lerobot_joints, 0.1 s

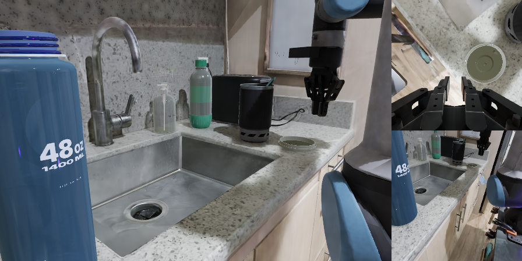R joints -246 -88 107 -108 -90 -116, 317 -388 283, 0 1 -100, 76 -64 -1, 20. Camera 142 382 410, 59 -77 -26, -79 -61 0
{"j1.pos": -246.2, "j2.pos": -88.2, "j3.pos": 106.9, "j4.pos": -108.3, "j5.pos": -90.1, "j6.pos": -116.0, "grip.pos": 23}

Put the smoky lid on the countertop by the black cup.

{"j1.pos": -246.2, "j2.pos": -88.6, "j3.pos": 106.8, "j4.pos": -107.9, "j5.pos": -90.1, "j6.pos": -116.1, "grip.pos": 23}
